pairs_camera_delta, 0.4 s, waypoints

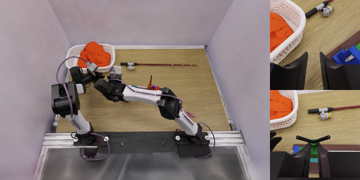R -105 -75 931, 12 -71 69, 99 12 -5, 12. L -228 -103 1026, 68 -48 55, 71 62 -34, 26. Camera 938, 1 -49 -87

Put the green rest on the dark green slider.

R: position x=+0 y=+2 z=+5 rotation rx=-0.7 ry=-7.3 rz=-15.1 grip=-12 | L: position x=+0 y=+0 z=+0 grip=+1
